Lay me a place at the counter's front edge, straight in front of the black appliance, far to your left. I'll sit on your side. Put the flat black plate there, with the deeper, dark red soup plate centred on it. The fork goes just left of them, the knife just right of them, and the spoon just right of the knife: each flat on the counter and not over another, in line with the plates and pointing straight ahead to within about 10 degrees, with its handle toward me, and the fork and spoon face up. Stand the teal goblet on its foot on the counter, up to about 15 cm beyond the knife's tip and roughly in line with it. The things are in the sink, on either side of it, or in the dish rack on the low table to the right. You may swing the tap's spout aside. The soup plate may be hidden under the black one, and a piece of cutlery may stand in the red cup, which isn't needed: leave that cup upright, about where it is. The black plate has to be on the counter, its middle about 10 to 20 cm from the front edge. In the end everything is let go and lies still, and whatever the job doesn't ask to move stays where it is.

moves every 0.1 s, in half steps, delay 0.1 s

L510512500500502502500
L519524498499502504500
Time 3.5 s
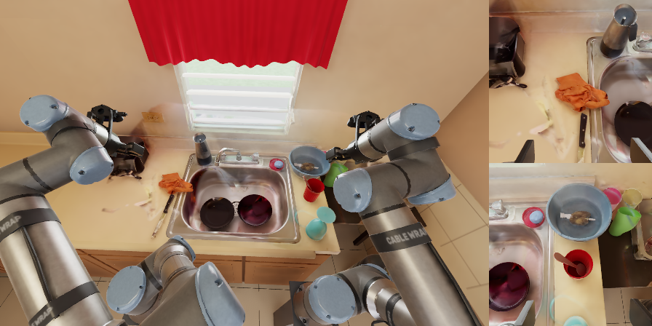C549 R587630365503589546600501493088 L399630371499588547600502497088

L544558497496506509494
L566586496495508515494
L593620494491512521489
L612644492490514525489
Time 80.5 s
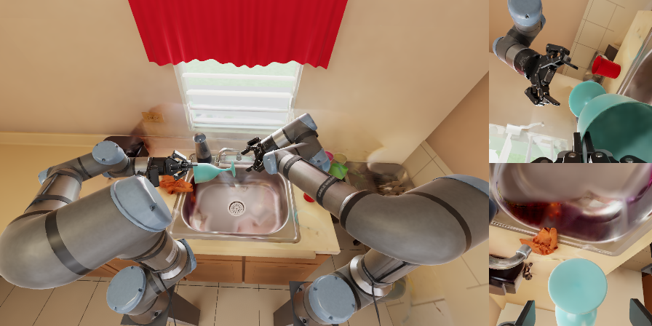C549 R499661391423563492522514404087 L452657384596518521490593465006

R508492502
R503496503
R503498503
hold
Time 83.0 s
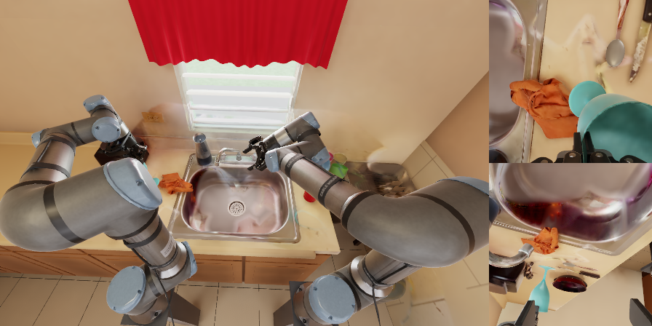C549 R501660391423563492522515404087 L379676403509600500401509490006

L435588518501508533495
L465576509500506518495
L483562504500502508495
L494544501
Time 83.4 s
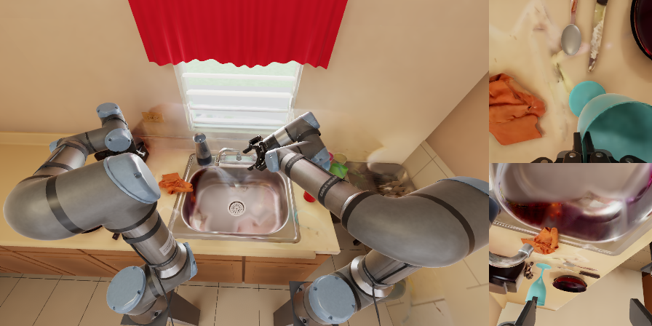C549 R501660391423563492522515404087 L369686405491600501401491494006

L498528500
L500516500500500502524
L500510500500500500524
L500506500500500500524
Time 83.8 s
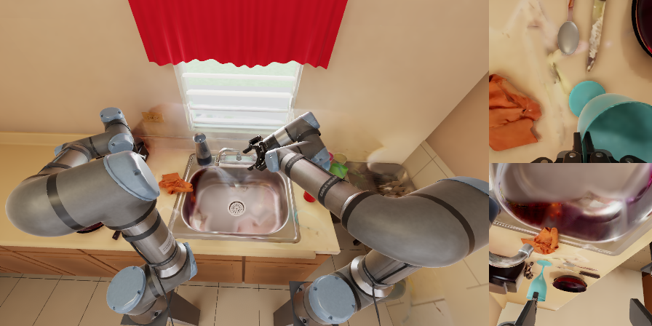C549 R501660391423563492522515404087 L368690406490599501401490495006

L502504500500500500524
L502502500500500500517
hold
hold
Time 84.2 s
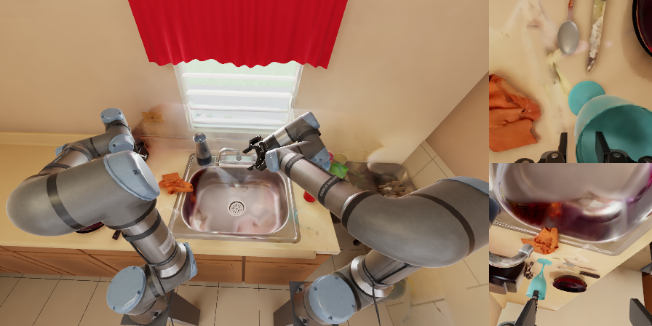C549 R501660391423563492522515404087 L368691406490599501401490495030

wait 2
L500484498
L502470498
L506432499
L508396500
L510360500500500500525
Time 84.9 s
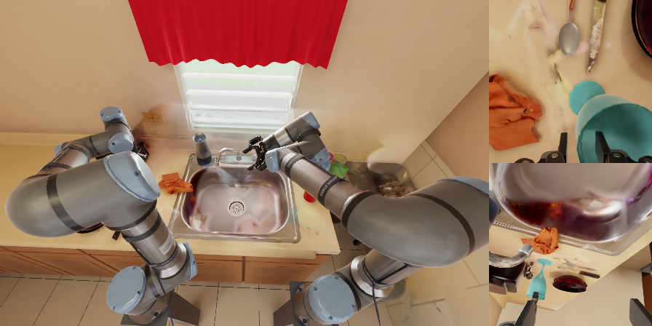C549 R501660391423563492522515404087 L369686406490599500401490495030

L510334500500500500525
L508336500500500500540
L506344499500500500540
L503374497500500500540
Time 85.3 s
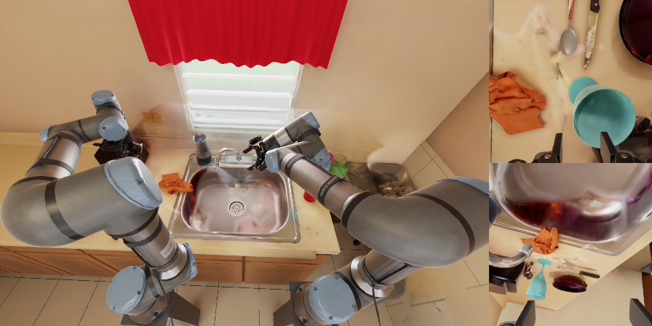C549 R501660391423563492522515404087 L369670406490599500401490495046

L502402498500500500534
L500434498500500500525
L500460498500500500519
L500476498500500502513
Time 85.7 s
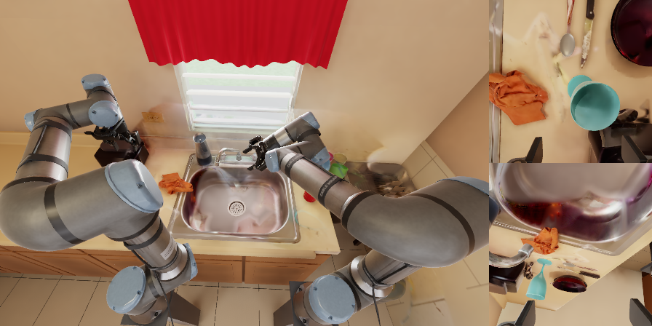C549 R501660391423563492522515404087 L370658406490600500401490495079

L500486498
L500492500
L500494500
L500496500
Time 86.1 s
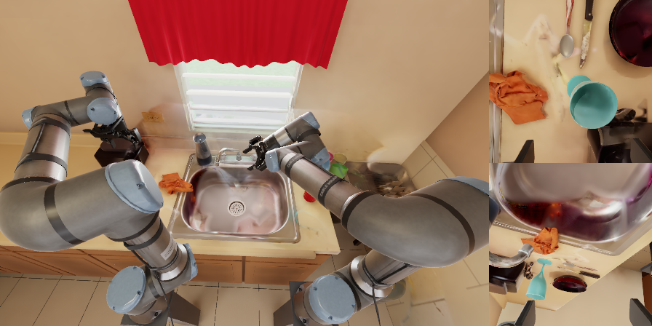C549 R501660391423563492522515404087 L370656406490599500401490495088

hold
hold
hold
hold
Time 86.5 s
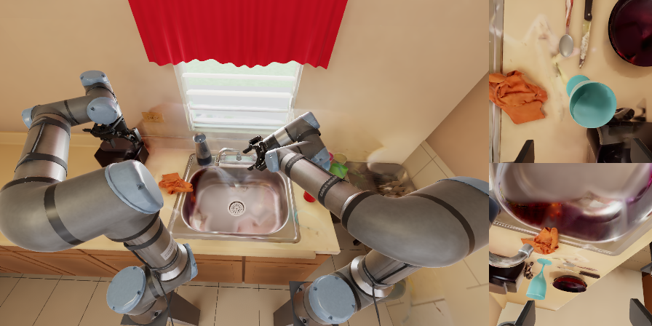C549 R501660391423563492522515404087 L370656405489599500401489495088

hold
hold
hold
hold
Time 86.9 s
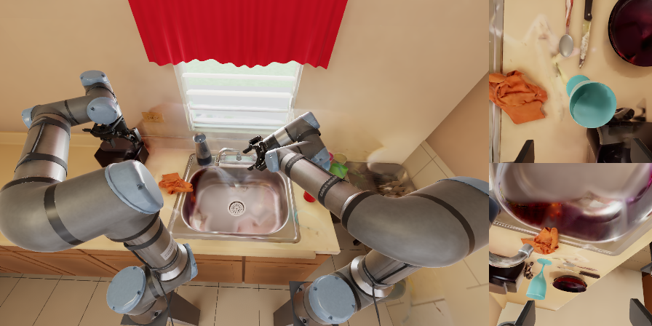C549 R501660391423563492522515404087 L370656405489599500401489495088

hold
hold
hold
hold
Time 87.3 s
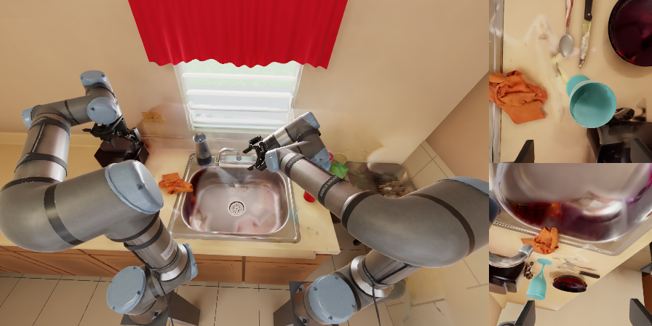C549 R501660391423563492522515404087 L370656406489599500401489495088

hold
hold
hold
hold
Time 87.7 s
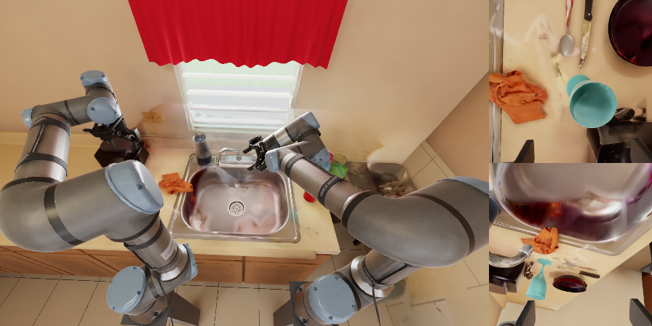C549 R501660391423563492522515404087 L370656406489599500401489495088

done
